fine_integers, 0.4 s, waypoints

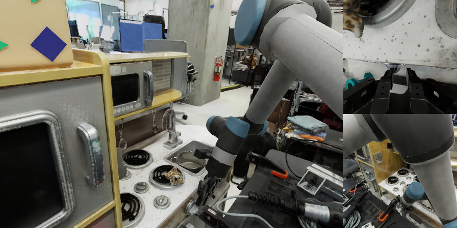R 475 -66 36, 11 41 -90, 2 -91 -41, 22. Camera 229 398 548, 61 -71 -36, -75 -66 4
47475,-6603,3621,-27115,41,-1600,2222

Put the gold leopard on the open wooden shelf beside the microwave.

47071,-7529,7083,-27564,-12,-1767,2215
